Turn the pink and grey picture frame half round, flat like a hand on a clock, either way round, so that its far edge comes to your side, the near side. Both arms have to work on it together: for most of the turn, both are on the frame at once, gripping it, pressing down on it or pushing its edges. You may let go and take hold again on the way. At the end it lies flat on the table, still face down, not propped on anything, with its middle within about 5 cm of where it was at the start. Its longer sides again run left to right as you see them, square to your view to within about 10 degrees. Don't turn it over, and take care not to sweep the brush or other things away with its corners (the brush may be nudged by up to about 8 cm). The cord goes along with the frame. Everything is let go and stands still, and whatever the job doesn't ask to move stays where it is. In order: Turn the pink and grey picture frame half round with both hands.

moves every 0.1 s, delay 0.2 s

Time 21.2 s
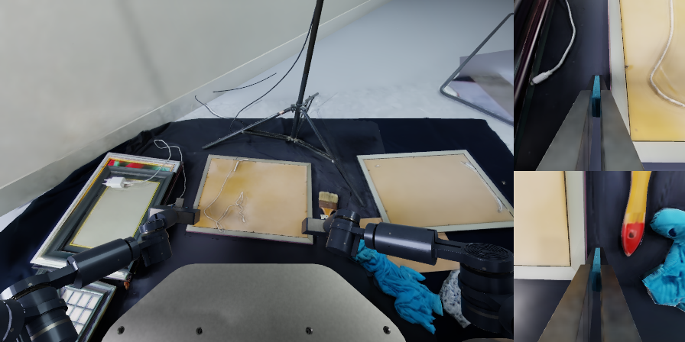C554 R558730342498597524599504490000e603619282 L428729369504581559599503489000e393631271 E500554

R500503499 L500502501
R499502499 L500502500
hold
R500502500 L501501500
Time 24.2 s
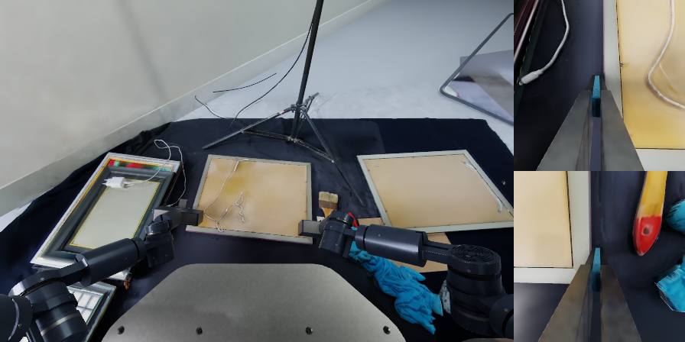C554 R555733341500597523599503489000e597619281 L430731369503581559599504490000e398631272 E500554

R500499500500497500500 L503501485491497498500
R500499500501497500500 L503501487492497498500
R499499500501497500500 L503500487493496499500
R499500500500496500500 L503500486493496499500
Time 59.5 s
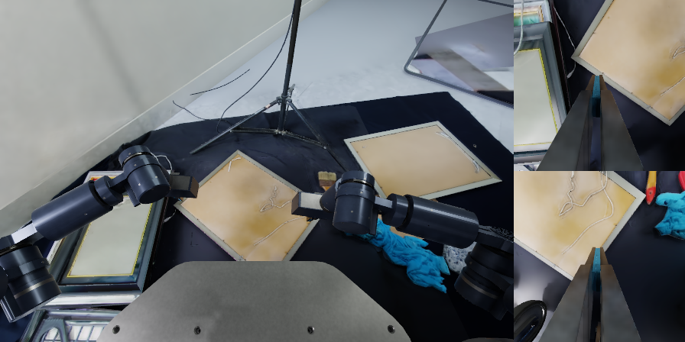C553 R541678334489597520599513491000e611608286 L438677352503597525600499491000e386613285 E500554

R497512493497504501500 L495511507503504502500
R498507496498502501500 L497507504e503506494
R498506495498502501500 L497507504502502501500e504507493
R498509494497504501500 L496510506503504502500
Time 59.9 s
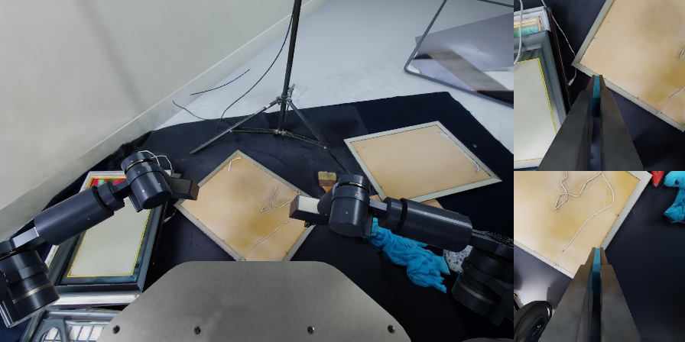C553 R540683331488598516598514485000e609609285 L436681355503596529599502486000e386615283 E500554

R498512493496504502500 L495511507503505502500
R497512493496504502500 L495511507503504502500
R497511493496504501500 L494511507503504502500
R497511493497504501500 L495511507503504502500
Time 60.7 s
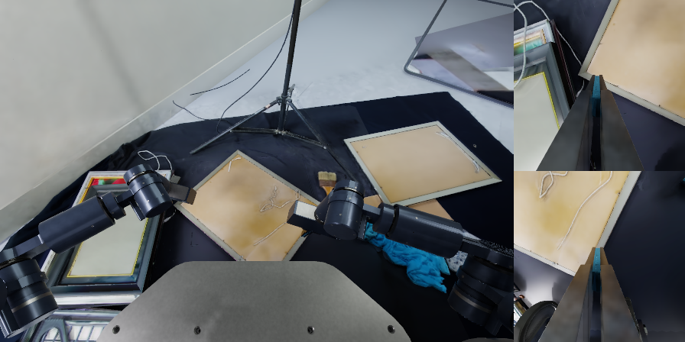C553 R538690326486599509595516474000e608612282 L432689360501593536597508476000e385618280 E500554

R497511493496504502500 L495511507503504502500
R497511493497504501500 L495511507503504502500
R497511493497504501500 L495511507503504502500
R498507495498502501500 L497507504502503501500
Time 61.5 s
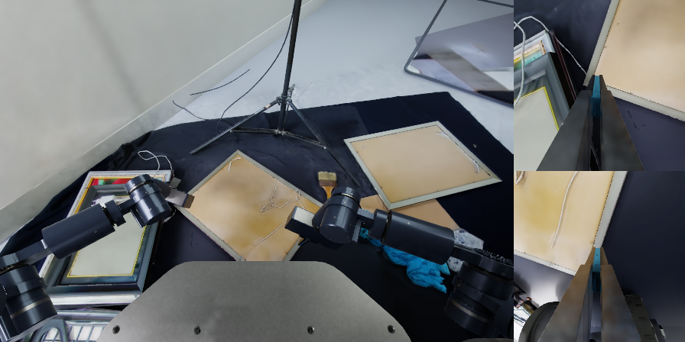C553 R536698321482598502591517463000e606615279 L428697366501590543593515466000e385619278 E500554

R497511493497504501500 L495511507503504501500
R497511493497504502500 L495511507503504501500
R499507496498502501500 L497506504502502501500
R498507496498503501500 L497506504502503501500
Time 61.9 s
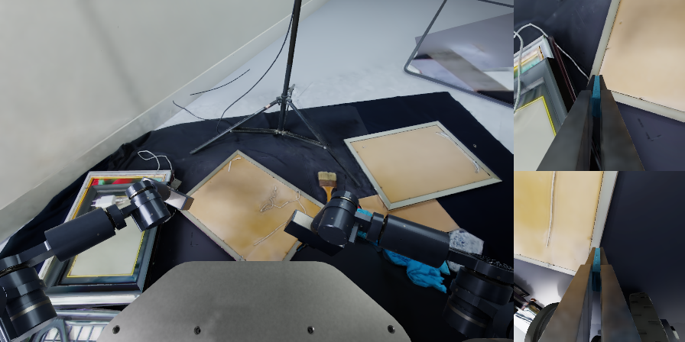C553 R535703318480598498588517456000e605617277 L427701369502588547590518461000e385620277 E500554

R497510494497504501500 L496510506503504502500
R497511492496504501500 L495512507503504502500
R497511492496504502500 L495511508503504502500
R497511493496504502500 L495510508503504502500
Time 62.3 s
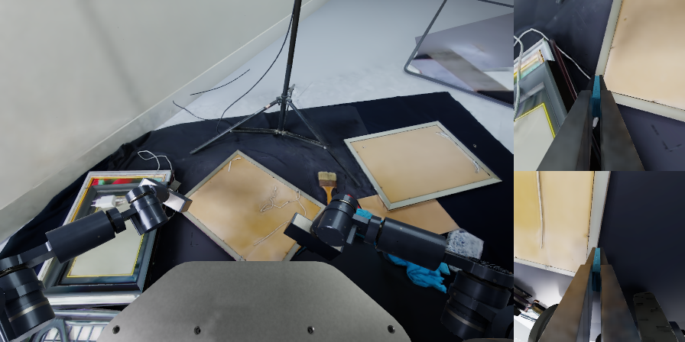C553 R534707316479598495586516451000e604618276 L425705371502587550588522458000e384620277 E500554

R498511493497504501500 L495510507503505502500
R498506496498502501500 L497506504502503501500
R498506496498503501500 L498506505502502501500e505502498
R498509494497504501500 L496510507503504502500e506502499
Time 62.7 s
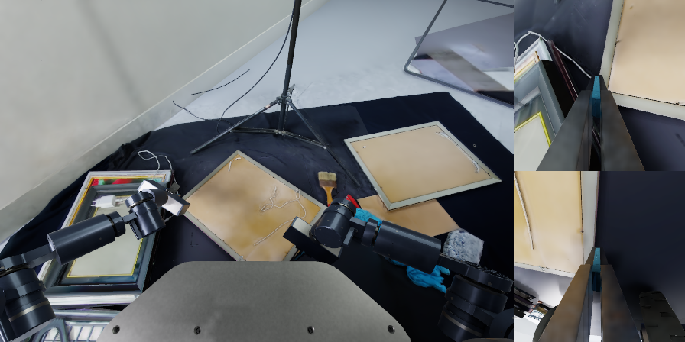C553 R533711313476597491583516446000e602619274 L422710373503585553585526454000e385620277 E500554

R498511493496504502500 L496511507503504502500
R497511493497504502500 L495510507503504502500
R497511493497504501500 L496510507503505501500
R497511493496504501500 L496510508503505501500
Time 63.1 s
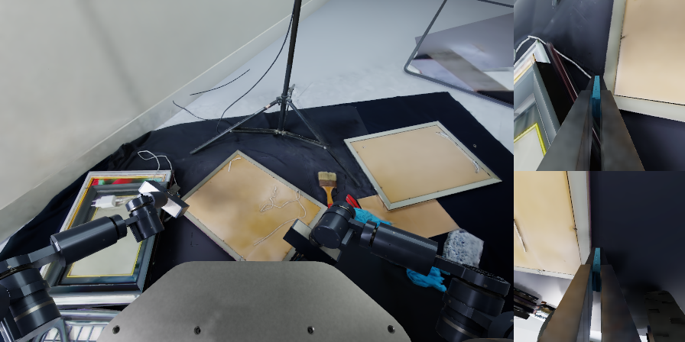C553 R533714311474596489580515441000e601620273 L421713376503583556582530451000e387620277 E500554

R498506496498503501500 L497506505502502501500
R498508499 L500507502
R497512501 L501512500
R496513502 L501513500
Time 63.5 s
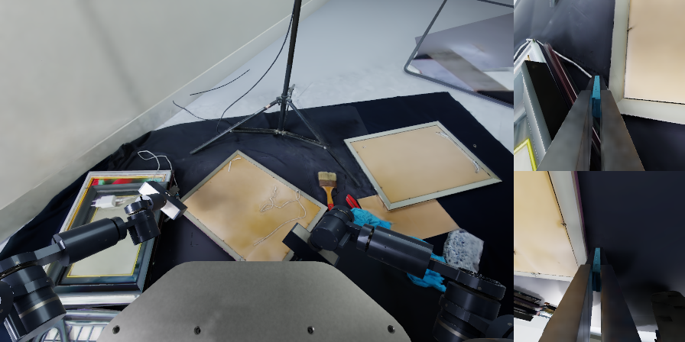C553 R531718309471595486576514436000e599621272 L419718378505581559578533448000e389620278 E500554

R497508502 L501507500
R496503503 L504502499
R493500505 L507501498
R498499505500498499500 L505500492498499500500
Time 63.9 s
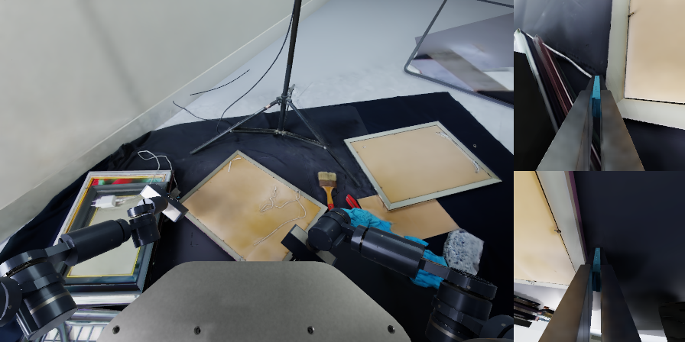C553 R530723309471595487576514436000e595620272 L419722378504581559578534448000e393620279 E500554

R505500503501496498500 L501499487495497499500
R507500503502496498500 L499501484494496499500
R508499503502496498500 L500501485495496499500
R508499503502496498500 L500501485495496499500
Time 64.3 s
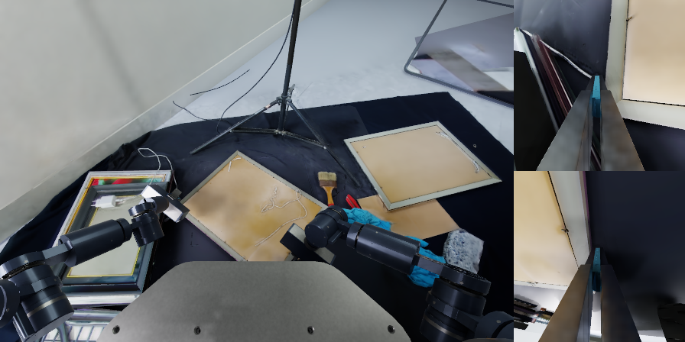C553 R531723310474595486578512439000e593619274 L420721375503583556580532449000e391620278 E500554

R507500502502496498500 L499500485495497499500
R507500504502496498500 L500500486494497498500
R508500507502496498500 L501501485493496497500
R508500507503495498500 L501501485493495496500
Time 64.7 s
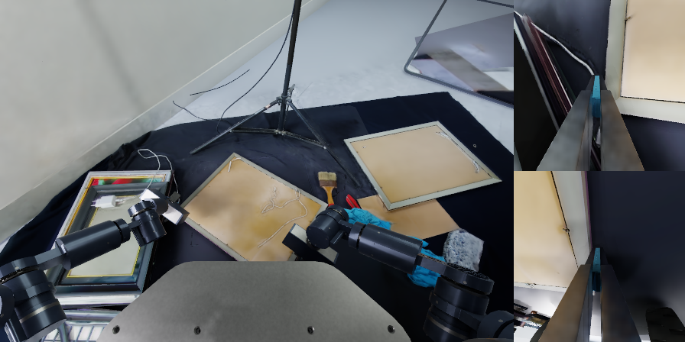C553 R534723311477597487582511444000e594619274 L420721369502587549583526451000e389621276 E500554

R508499507503495498500 L501501485493496496500
R507499506502496498500 L500501488494497497500
R506500507503496498500 L501500488495496498500
R507500508504495498500 L502501486495495498500
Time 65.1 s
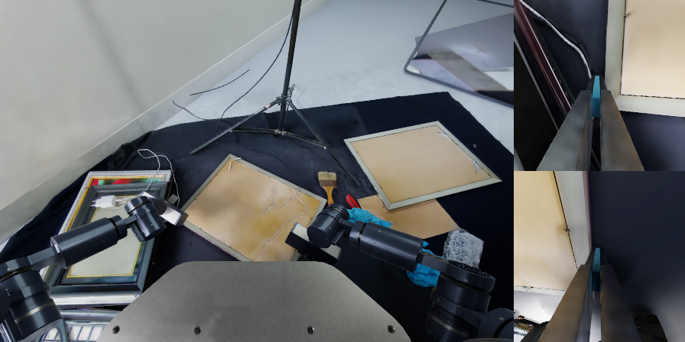C553 R538723314482598489586510450000e595618275 L420721364503591542586519453000e387621276 E500554

R508500509504495498500 L502501485494495498500
R508500509504495498500 L502501485494495498500
R508500509504495498500 L502501485495495497500
R505500506502497498500 L502501491497497498500
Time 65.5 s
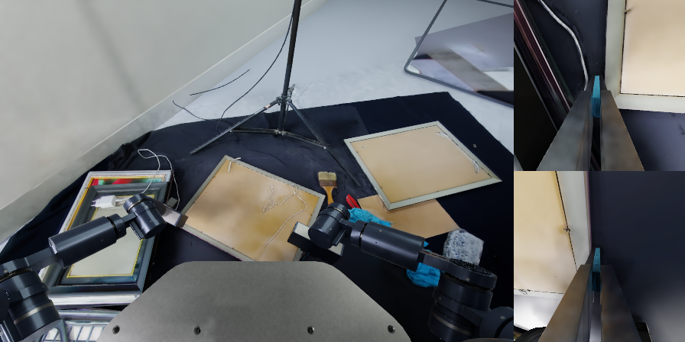C553 R542723317486599492589509456000e596618276 L420721359503594535590513458000e386621275 E500554

R504499507503497498500 L502501491497497500500
R506500510504495498500 L503501487496496500500
R507500511504494498500 L504500485496495500500
R507500511504495498500 L504500485496494500500
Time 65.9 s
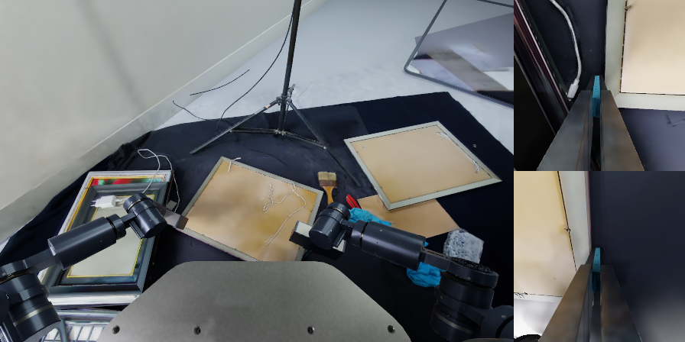C553 R545723320490599497592508462000e596618276 L421721353503596529593508463000e386622274 E500554

R507500512505495498500 L504501485496495500500
R504500509504496499500 L504501490497496499500
R504500509504496499500 L504501493498496499500
R504500512505496498500 L505500494498496500500
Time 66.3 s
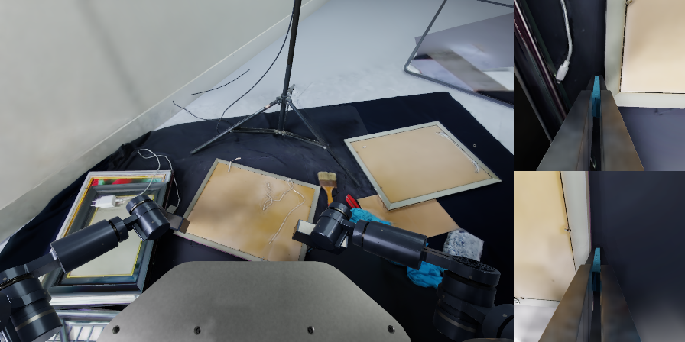C553 R548723325493600502595507469000e597617277 L422722348501597524595507469000e387623272 E500554

R504499514505496498500 L505500493499496500500
R505499514505496498500 L505500494499496499500
R505500514505495499500 L505501493498496499500
R504500512505496499500 L505501494499496500500
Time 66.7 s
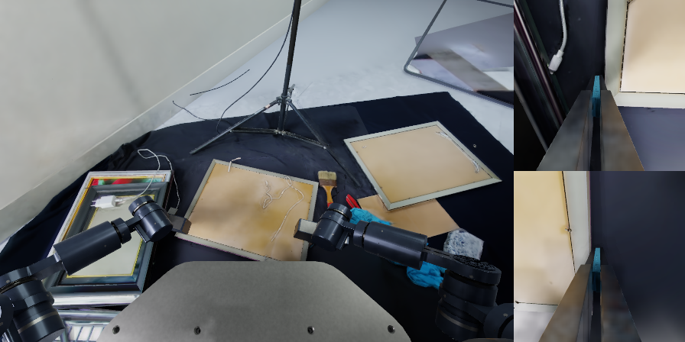C553 R551723330496600508597506475000e598617277 L423722345500598521597506475000e389624271 E500554

R503499513505497499500 L505500496499496500500
R503499514505496498500 L506500497499497500500
R503500514506496498500 L506500497500497499500
R502500514506496499500 L506500497500496499500
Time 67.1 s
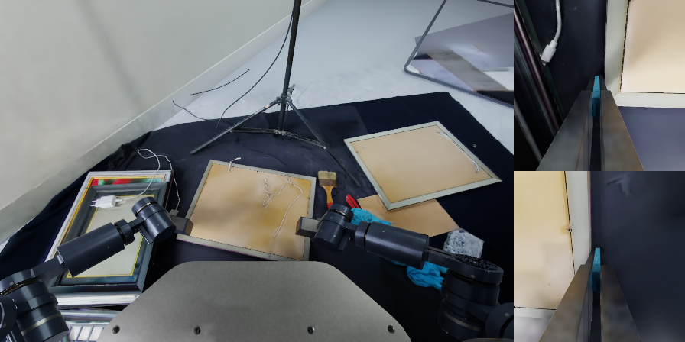C553 R553723335498599515598505481000e599617277 L425722343498598519598505481000e390625271 E500554

R502499514506496499500 L506500497499496499500
R503499513505497499500 L506500498499497500500
R502499514506497499500 L506500498500497500500
R502499515506496499500 L506500499500497499500
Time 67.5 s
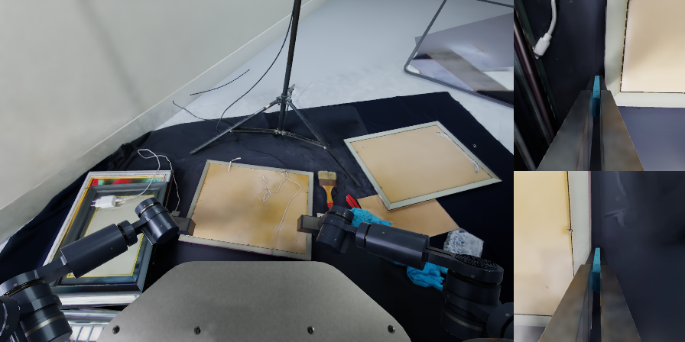C553 R555723341499597524599504486000e599617277 L426722341498598519599505486000e392625270 E500554

R502499514506496500500 L506500499500497499500
R501500514507497500500 L506500499500496499500
R501500514507497499500 L506500499500496499500
R500499511505497499500 L506500500
